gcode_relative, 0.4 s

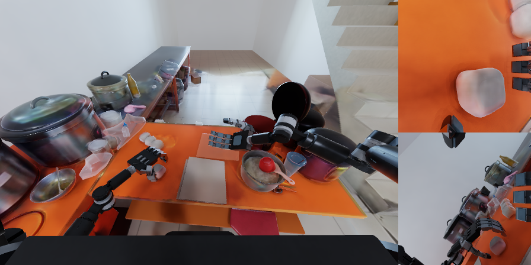R 612 -117 301, 4 87 49, 3 -50 87, 114, tips -112 -41 144, -160 -171 131, -135 -194 131, -109 -214 122. L 503 267 40, -9 6 -99, 99 13 -8, 114, tips -112 42 144, -161 175 130, -136 197 129, -109 215 121. Base. Camera 37 1 773, 75 0 -66, 0 -100 0

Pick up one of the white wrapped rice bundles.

T1 G91 G1 X0.0 Y0.0 Z0.0 A0.0 B0.0 C0.0 S113.8
T2 G91 G1 X8.9 Y-4.2 Z-4.2 A0.0 B0.0 C0.3 S69.1
T2 M100 (thumb) 1.6 12.9 -5.6
T2 M100 (index) 31.0 -35.3 7.8
T2 M100 (middle) 34.0 -41.9 7.3
T2 M100 (ring) 31.7 -41.8 8.1
